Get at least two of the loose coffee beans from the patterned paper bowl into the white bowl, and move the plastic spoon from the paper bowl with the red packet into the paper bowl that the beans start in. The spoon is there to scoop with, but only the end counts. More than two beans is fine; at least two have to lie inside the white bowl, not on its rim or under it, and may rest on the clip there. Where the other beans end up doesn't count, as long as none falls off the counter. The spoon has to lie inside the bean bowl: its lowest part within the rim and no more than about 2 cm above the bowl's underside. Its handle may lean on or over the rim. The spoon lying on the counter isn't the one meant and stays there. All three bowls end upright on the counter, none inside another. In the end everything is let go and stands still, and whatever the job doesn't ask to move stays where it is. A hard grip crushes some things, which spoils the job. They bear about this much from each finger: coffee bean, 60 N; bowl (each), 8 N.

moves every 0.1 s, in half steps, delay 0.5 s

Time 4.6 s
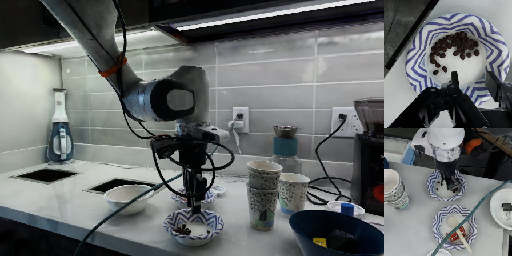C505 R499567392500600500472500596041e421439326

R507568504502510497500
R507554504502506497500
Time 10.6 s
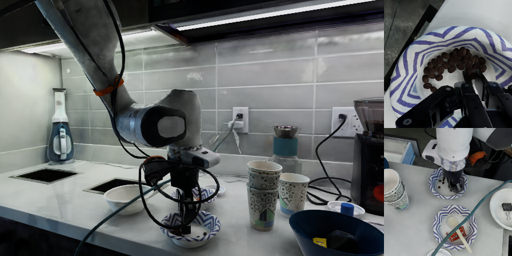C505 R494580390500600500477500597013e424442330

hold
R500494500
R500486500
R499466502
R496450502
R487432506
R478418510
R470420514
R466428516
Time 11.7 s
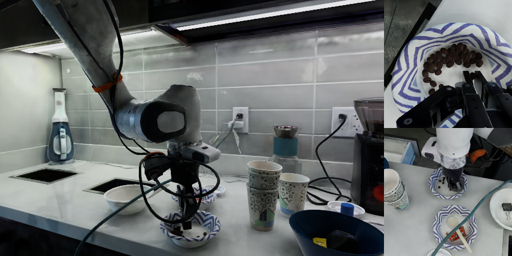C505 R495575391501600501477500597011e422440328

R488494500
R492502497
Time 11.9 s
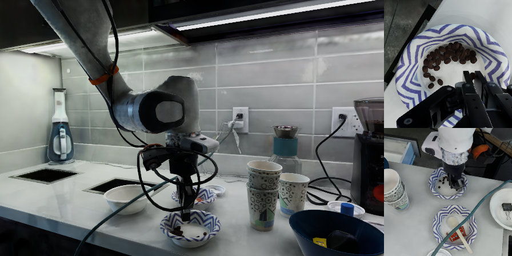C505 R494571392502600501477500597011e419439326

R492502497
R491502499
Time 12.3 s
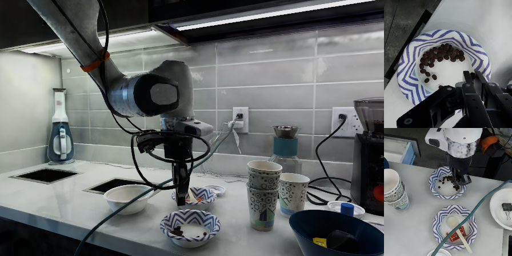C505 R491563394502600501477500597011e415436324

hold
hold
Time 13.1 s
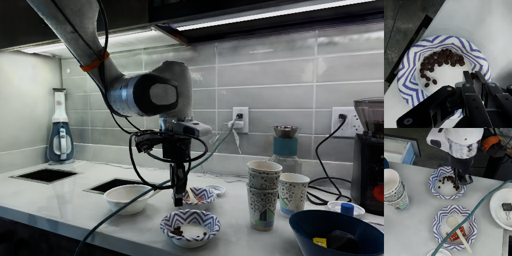C505 R489564393500600500477500597011e415436324

hold
R480492516500490500490
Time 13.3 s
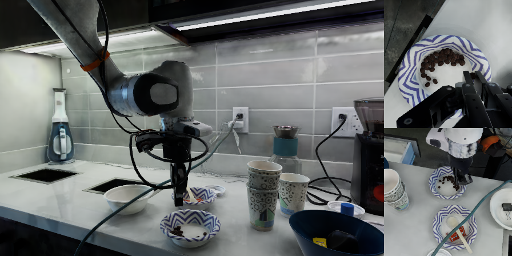C505 R490563393500600500477500597011e415436324

R462482530500482500490
R444474545500472500490
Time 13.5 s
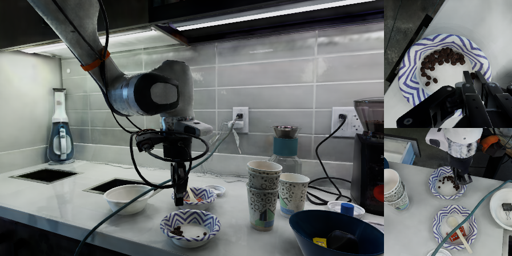C505 R490563393500600500478500597011e415436324

R430466551500468500490
R426460550501466498490
R424460549501462498490
R423462548501458498490
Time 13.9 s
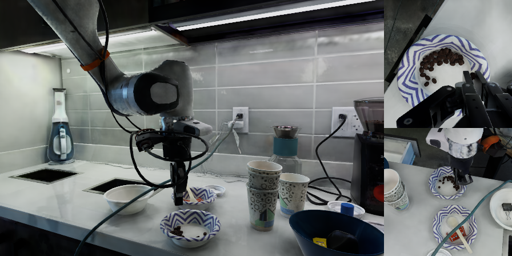C505 R488563395500600500475500597011e414436324

R433470539501462498490
R432480540500462500490
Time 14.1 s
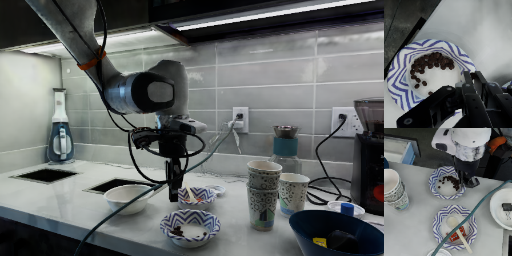C505 R484561399499600500468500595011e413436324

R430488541500462500490
R431492542500464500490
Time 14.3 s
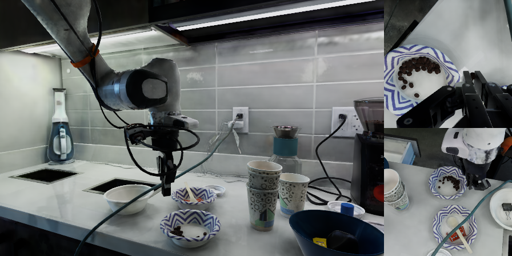C505 R479559403499600500463500593011e412436324

R431506546501462498490
R430518548501462498490
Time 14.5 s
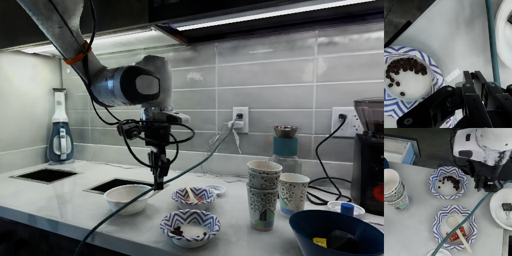C505 R474557407500600500454500589011e410435324

R436526545501462498490
R445548543501464498490
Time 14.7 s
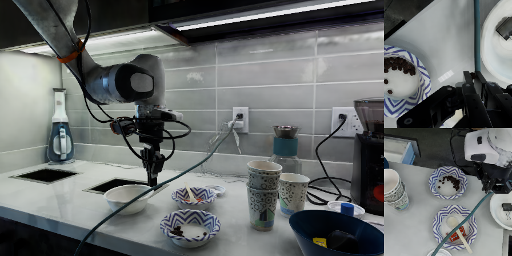C505 R469556411500600500446500584011e408435324

R457562539502468497490
R469566535502472497490
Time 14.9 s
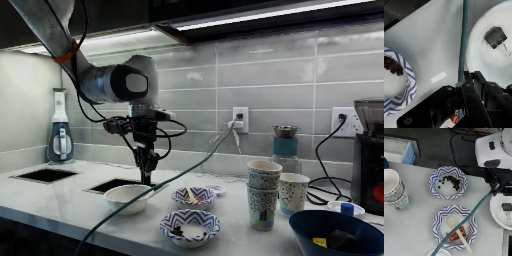C505 R463556414499600500439500579011e407435325

R485566524501480494490
R498560515501486494490
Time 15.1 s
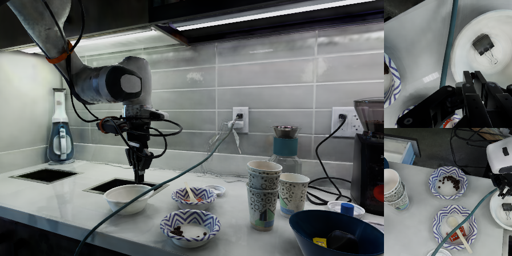C505 R457556418499600500432500574011e407435326

R504552509501490494490
R506544506501492494490
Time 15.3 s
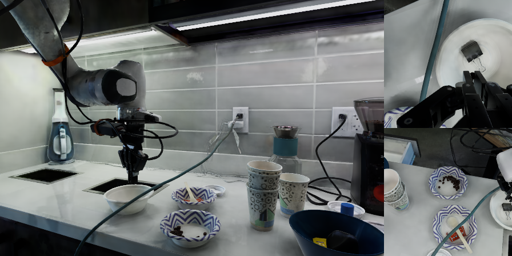C505 R452558421498600499427499568011e407435327

R507536504503492492490
R507524504503494492490
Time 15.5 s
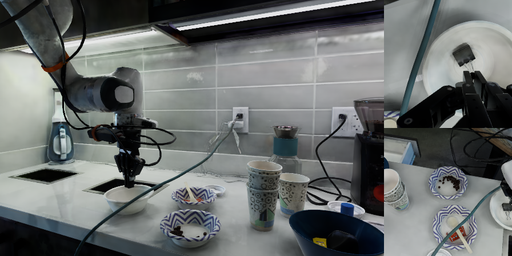C505 R449563423497600499423498564011e408437330

R507522504503494492490
R508522503503494492490
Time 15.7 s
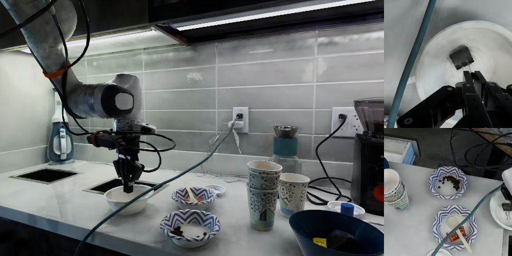C505 R448567424497600499422498563011e410438332

R508524503503496492490
R506528501503496492490
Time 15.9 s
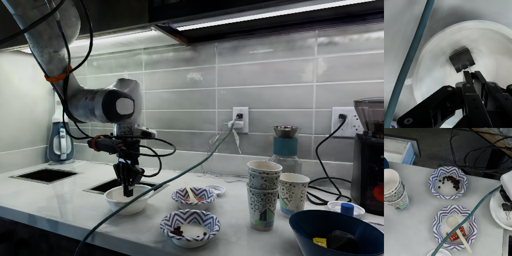C505 R448570424497600499422498562010e411439334

R507524500503496492490
R507518500503496492530
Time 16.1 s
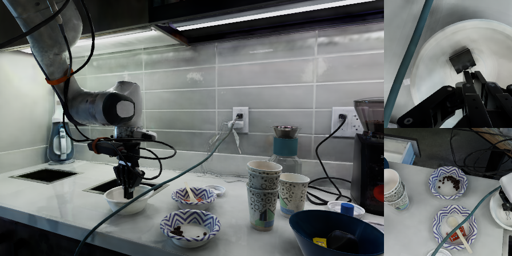C505 R448572424497600499421498562010e412439335

R507512500503496492530
R508508498503496492529
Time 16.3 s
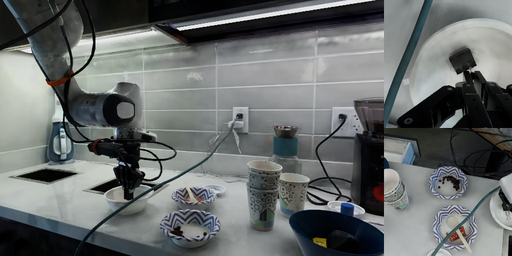C505 R448573425497600499421498561010e412440335

R508508498503496492519
R508508498503496492509
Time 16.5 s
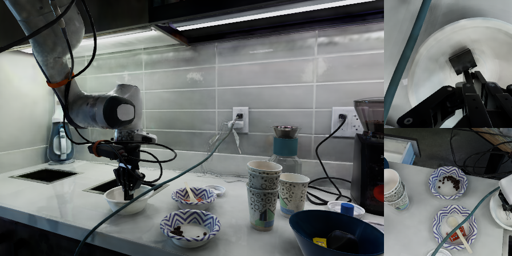C505 R448574425497600499421498561010e413440336

R504508498
R499506497
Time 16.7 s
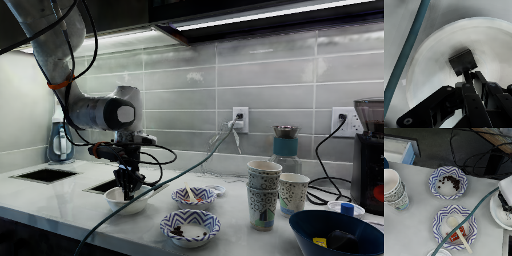C505 R448575425497600499421498561016e413440336

hold
hold
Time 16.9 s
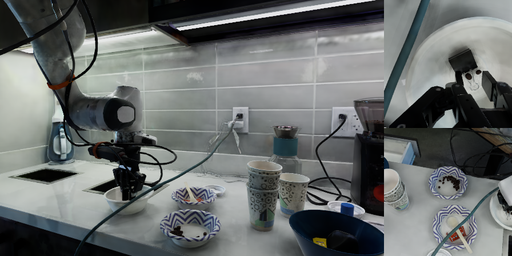C505 R449575425498600499420499561041e413440337

hold
hold
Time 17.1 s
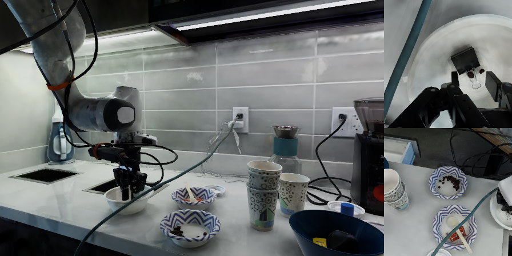C505 R449575425499600500420500560041e413440337

hold
hold
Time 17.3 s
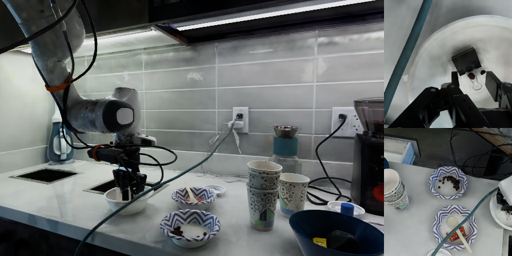C505 R449576425500600500420500559041e413440337

hold
hold
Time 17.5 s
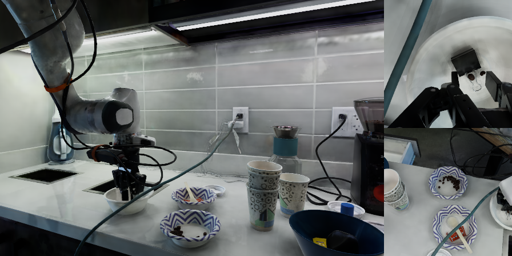C505 R449576425500600500420500559041e413440337

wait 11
R506470499499492502500
R513438501499482502500
R534402491499466502500
R554378482499454502500
R577382463500450504500
R592396451499450506500
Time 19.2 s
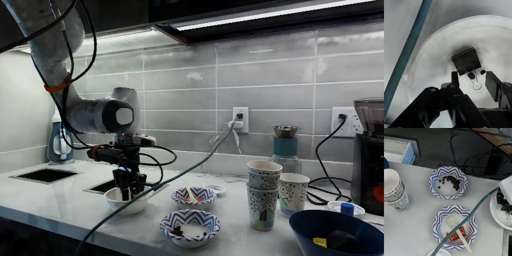C505 R449576425501600500420500560041e412440336

R593428457500454507500
R591452467500458507500
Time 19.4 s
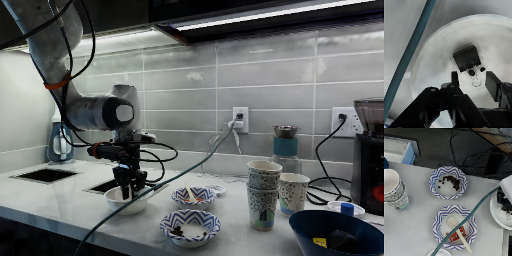C505 R450572425501600500417501556041e411439335

R585468480500458507500
R555484495499470509500
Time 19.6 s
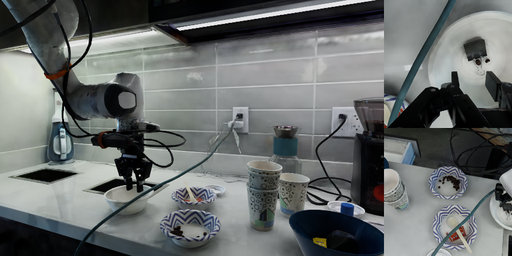C505 R455563423503600500411503546041e409437331

R559496508499470509500
R568508519501466510500
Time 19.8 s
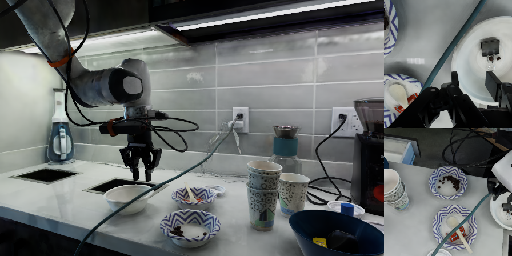C505 R463555419503600500407503535041e408435327

R581516525501462510500
R589532535501462510500
